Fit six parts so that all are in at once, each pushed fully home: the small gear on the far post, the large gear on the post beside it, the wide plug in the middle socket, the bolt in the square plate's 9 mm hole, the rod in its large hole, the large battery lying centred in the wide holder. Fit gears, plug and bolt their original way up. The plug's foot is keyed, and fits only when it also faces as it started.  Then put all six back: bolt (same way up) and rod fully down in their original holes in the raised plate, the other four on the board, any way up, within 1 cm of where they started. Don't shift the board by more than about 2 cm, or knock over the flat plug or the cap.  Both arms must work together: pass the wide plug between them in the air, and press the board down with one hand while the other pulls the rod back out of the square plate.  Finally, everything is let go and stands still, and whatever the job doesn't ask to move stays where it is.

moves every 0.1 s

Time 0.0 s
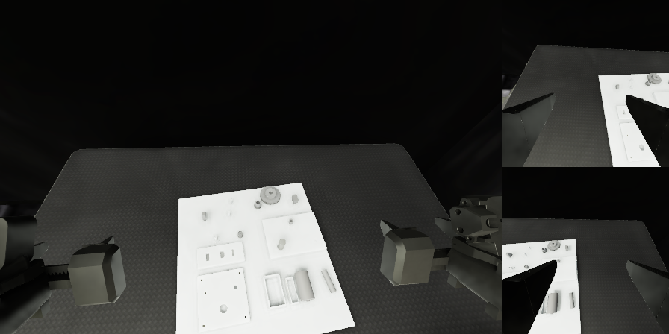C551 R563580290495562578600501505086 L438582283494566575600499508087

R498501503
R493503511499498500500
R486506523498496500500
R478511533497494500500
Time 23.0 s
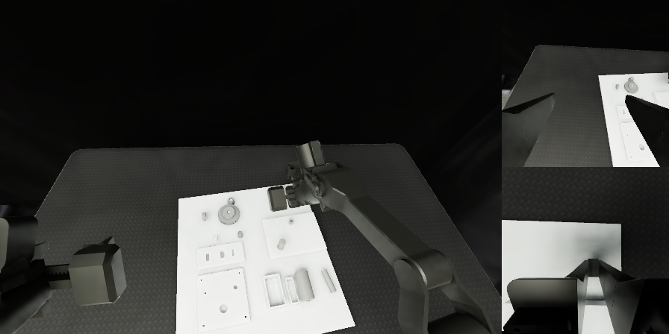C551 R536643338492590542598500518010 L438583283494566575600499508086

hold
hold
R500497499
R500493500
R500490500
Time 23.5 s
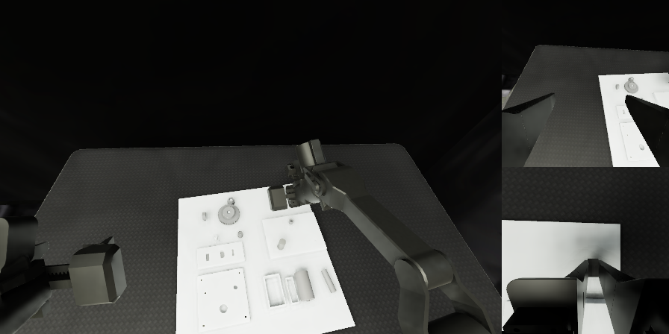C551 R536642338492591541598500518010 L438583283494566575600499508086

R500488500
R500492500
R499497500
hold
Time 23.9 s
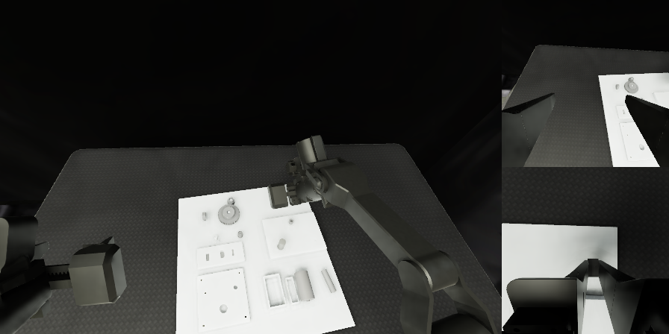C551 R536639338492591542598500518010 L438583283494566575600499508086

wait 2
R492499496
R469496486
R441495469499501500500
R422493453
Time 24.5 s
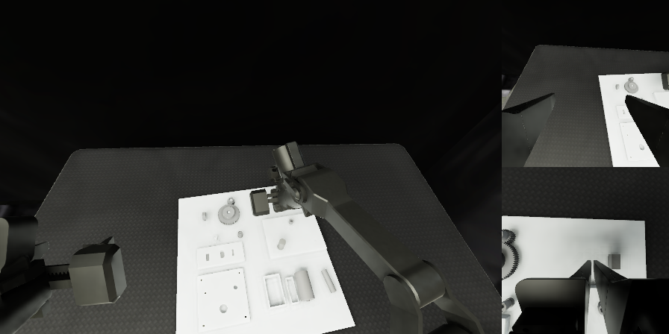C551 R520638330493591541598500518005 L438583283494566575600499508086

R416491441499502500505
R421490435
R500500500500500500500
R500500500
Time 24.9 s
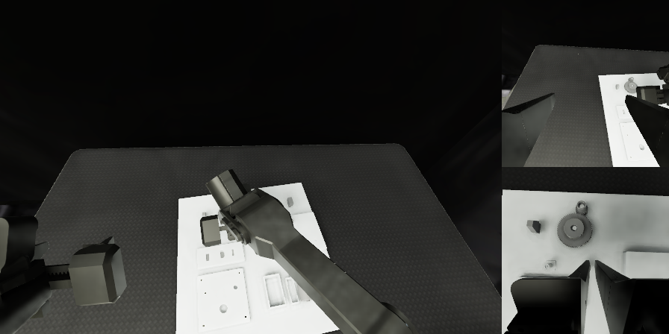C551 R497635314492591541598500518007 L438583283494566575600499508086

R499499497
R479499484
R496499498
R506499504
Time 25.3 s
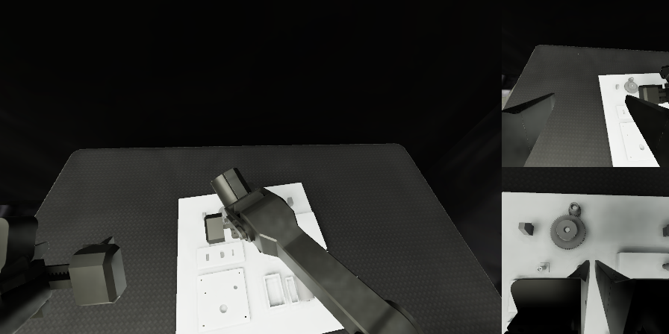C551 R499635315494591541599499516007 L438583283494566575600499508086

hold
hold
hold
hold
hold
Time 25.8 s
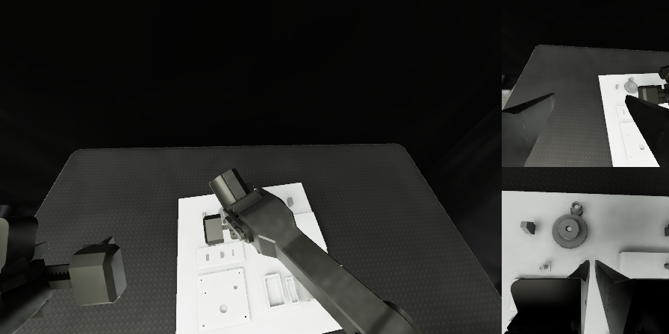C551 R499635315494591541599499517007 L438583283494566575600499508086

R500500500500501500519
R500500500500501500519
R499499500500500500508
hold
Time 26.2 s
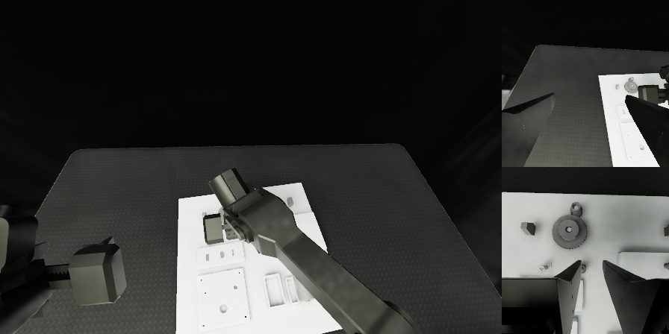C551 R499635315494591541599499516026 L438583283494566575600499508086

hold
hold
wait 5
R509500507
R531501525
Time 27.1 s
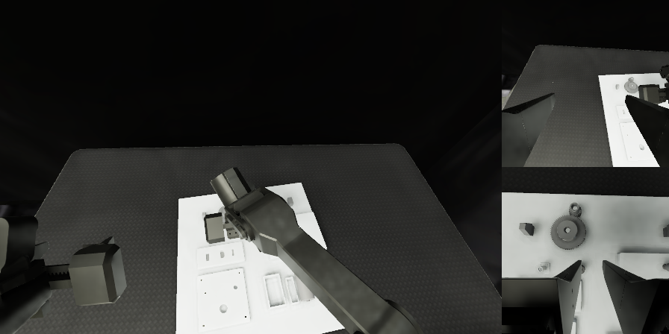C551 R501635317494591541599500516026 L438583283494566575600499508086

R558502545
R576502553
R575502545502500500500
R552502527
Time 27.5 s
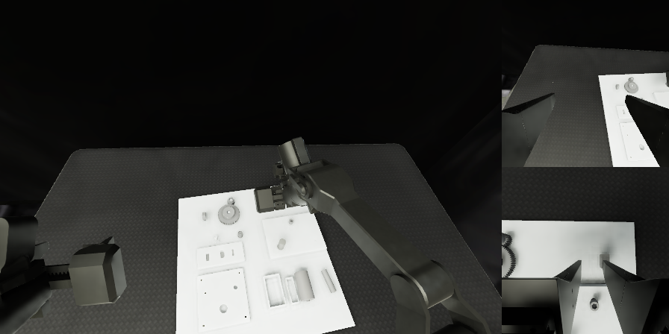C551 R530636334494591542599500515026 L438583283494566575600499508086

R521501511
R502500502
R498500500
hold
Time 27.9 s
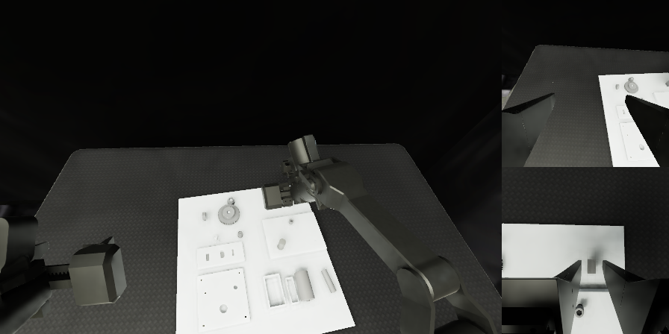C551 R532636336493590542599500516026 L438583283494566575600499508086

hold
R500504500
R500508500
R500510500
R500509500
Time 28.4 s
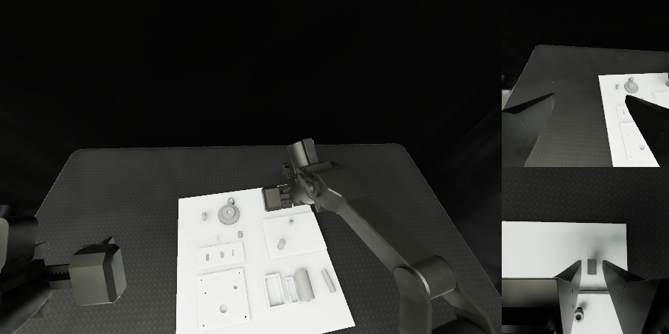C551 R532639336493591542599500516026 L438583283494566575600499508086

R500508500
R500507500
R500506500
R500505500
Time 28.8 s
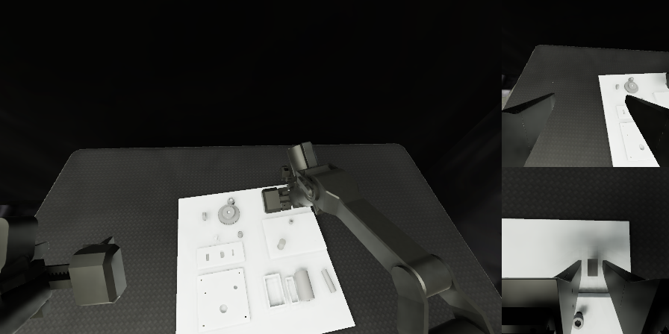C551 R532641336493590542599500516026 L438583283494566575600499508086

R500506500
R500505500
R500503500
hold
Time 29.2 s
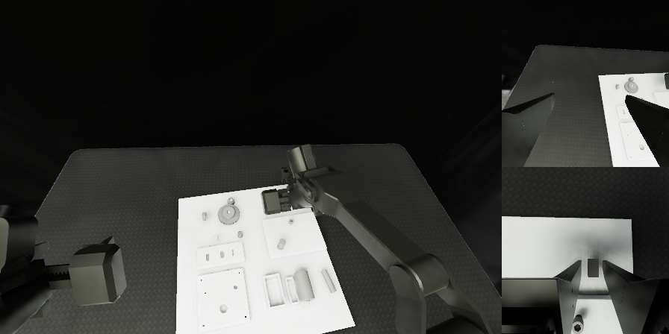C551 R532643336493590542599500516026 L438583283494566575600499508086

R500500500500499500483
R500499500500499500483
R500500500500500500495
hold
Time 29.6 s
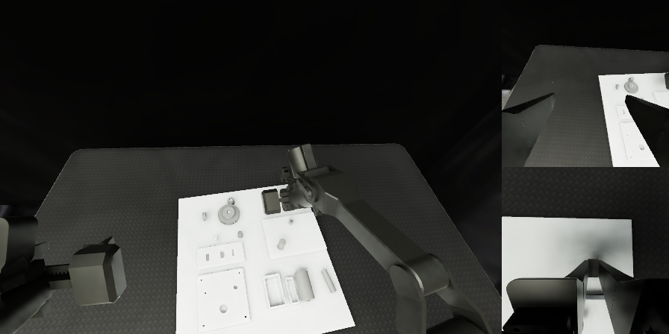C551 R532643336493591542599500517010 L438583283494566575600499508086

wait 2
R500497500
R499493500
R500489500
R500489499
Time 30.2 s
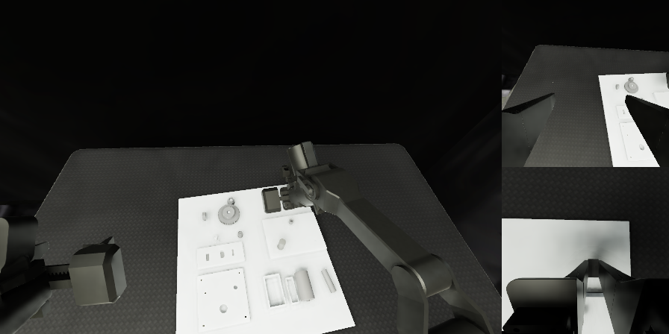C551 R532641336493591542599500517010 L438583283494566575600499508086

R500492500
R500497500
hold
hold
R492499496
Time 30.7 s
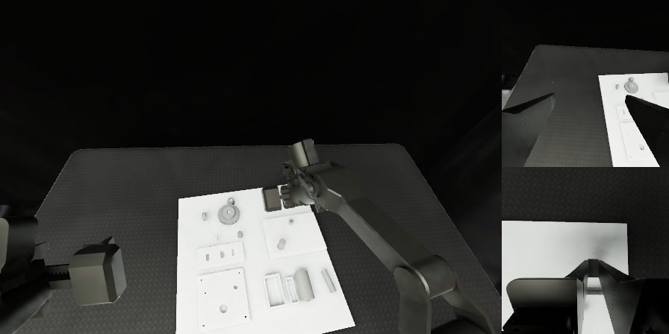C551 R532639336493591542599500517010 L438583283494566575600499508086

R472497485499500500500
R447495470
R429491456499500501500
R423490445
